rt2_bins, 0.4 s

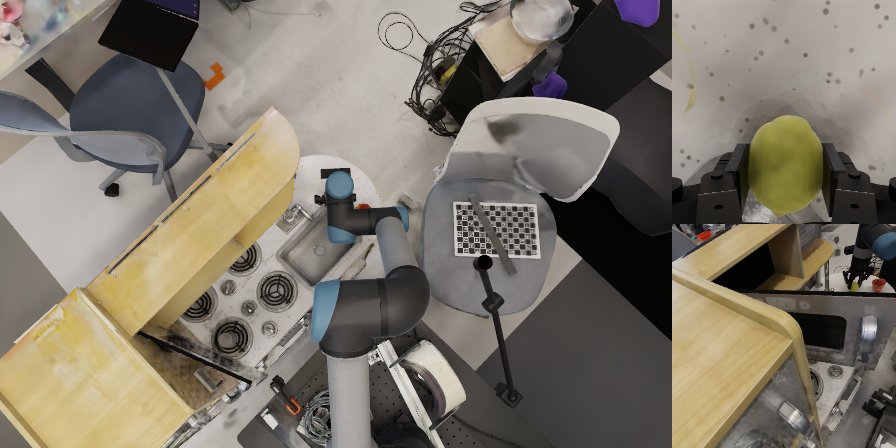R 651 -360 30, 11 -1 -99, -64 -77 -6, 35. Camera 363 -111 1483, 16 -14 -98, -69 -73 -1

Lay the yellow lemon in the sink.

0 127 128 148 128 128 128 254
